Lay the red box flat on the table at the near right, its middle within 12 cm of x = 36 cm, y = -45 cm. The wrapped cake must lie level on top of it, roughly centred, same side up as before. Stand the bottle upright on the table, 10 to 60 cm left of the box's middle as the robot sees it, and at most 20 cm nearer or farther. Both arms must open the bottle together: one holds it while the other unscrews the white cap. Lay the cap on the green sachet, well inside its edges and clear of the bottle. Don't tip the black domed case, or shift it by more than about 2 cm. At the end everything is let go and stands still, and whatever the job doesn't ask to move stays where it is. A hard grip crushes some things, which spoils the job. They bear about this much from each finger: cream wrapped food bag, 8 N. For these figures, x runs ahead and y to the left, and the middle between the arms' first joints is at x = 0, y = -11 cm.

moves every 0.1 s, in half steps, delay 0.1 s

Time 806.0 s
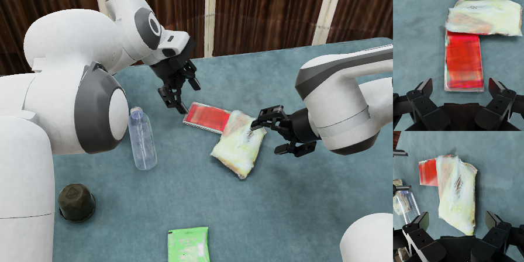C552 R541704402438574525569567473085e619579321 L501711438549585481465499406085e453607342

R465540521501502506500 L506542499
R473532520501502506500 L502534502
R479524519 L500522498
R481522518 L499514496
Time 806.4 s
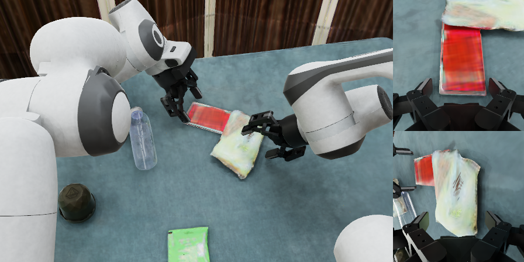C552 R537709403436573525568568473085e620585327 L502716437549585481465499406085e453609343

R484516516 L499508496
R486512512 L501506496
R488510512 L501504496
R490508511 L500502498
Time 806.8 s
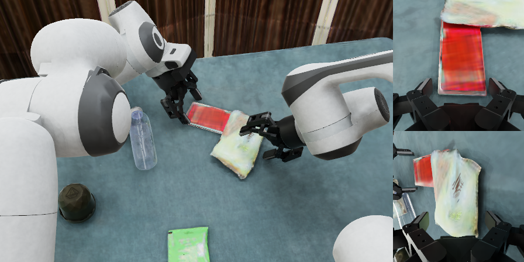C552 R536710404436572525567569473085e621587328 L502717437549585481466499406085e453609343

R490508511
R490508511 L501500496
R491508509 L501498494
R493506507 L499496494
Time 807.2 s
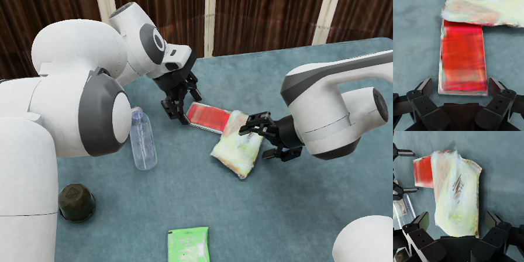C552 R536711405436572526567569473085e621588329 L502718437549585482466500406085e453609342

R495502503 L499494496
L496496497
L496498499
R504498499 L496502501
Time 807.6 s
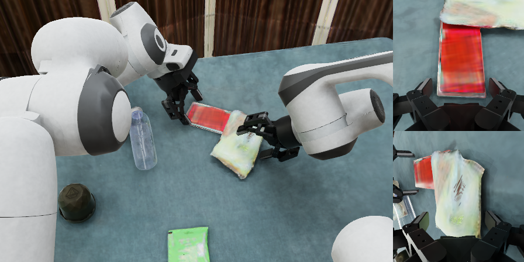C552 R535711405435572526567570473085e622590330 L502717436549586482466500406085e453608342

R504498499 L496504501
R504498499 L496504501
R504498499 L498504502
R504498499
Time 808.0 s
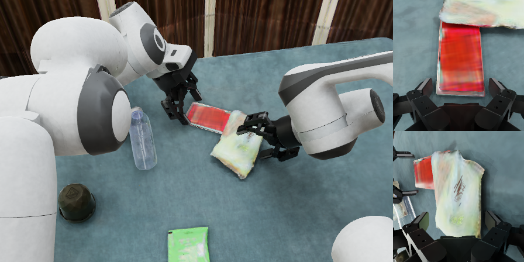C552 R535711405435572526567570473085e622590330 L501717436548586482466500406085e453607342

R502498498
R502498498
R502498498
R502498498
R502498498
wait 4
L502502502500500500466
L502502502500500500466
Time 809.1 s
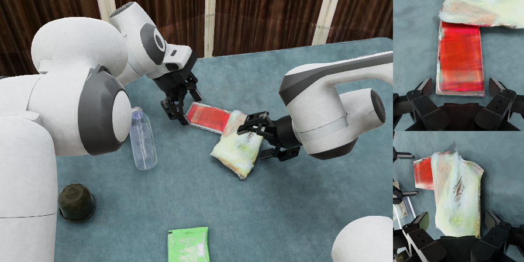C552 R535711405436572526566570473085e622590330 L501717436548586482466500406076e453607342

L502502502500500500469
L502502502500500500481
L502502502500500500481
L502502502500500500481
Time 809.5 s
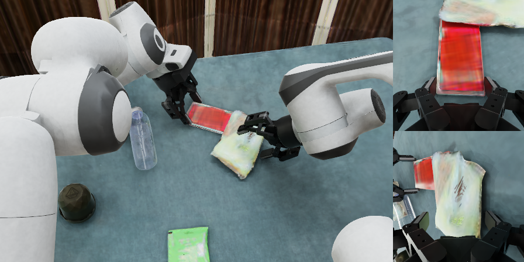C552 R535711406436572527567569473085e622590330 L501717436548586483466500406070e454608342

hold
R499500496
R499500496
R499500496
L499500504504500503490
L499500506507500507490
L482500512509500511490
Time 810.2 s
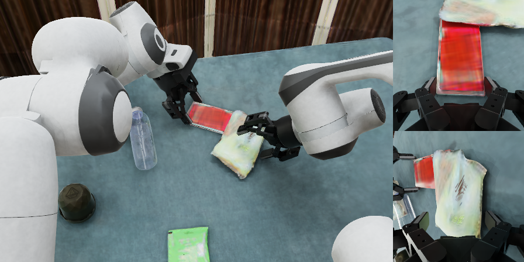C552 R535711405436572526567569473085e621589330 L502717436548586483466500406070e454608342

L466500515510500514490
L443500520510500518490
L422500525509500519490
L414496520507500519490
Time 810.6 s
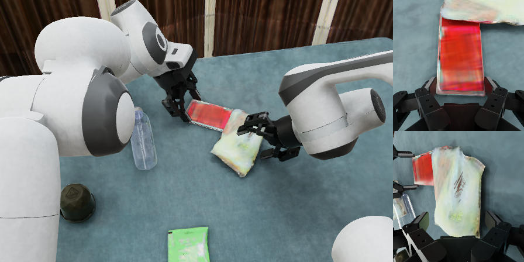C552 R535711405436572526567569474085e621589330 L499717439545588486467502406070e454608342

L415490514505502519490
L439482491502506514490
L458476470500508512490
L474482456497510510490
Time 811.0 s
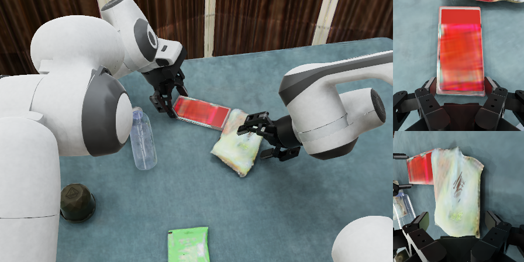C552 R535711405436572526567569473085e621589330 L491717442541591488466503406070e454607342

L480488445495510509490
L481490449495508507490
L482488457497508508490
L483486465499506506490
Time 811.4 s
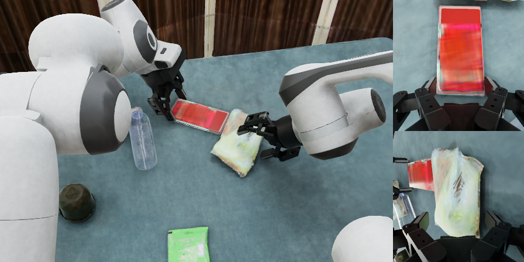C552 R535711405436572526567569473085e621589330 L491717439540591486464501407070e453605341

L484486471499506506490
L484486473499504506490
L483486475499504506490
L487488478
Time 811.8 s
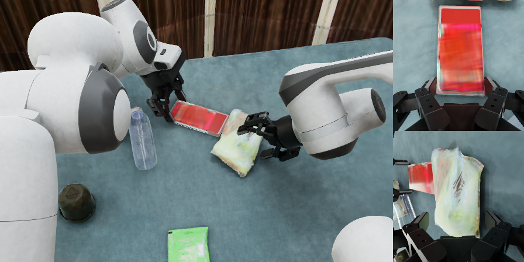C552 R535711405436572526567569473085e621589330 L490716438538591486463501407070e453604341

L491490481
L494498483
L498504488
L501508494
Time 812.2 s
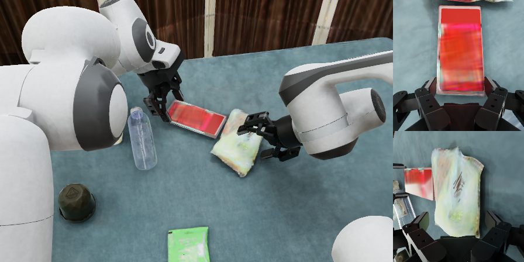C552 R535711405436572526567569473085e621589330 L488714435537592485462500408070e453601339

L504508501
L503506505
L503502506
L501502508
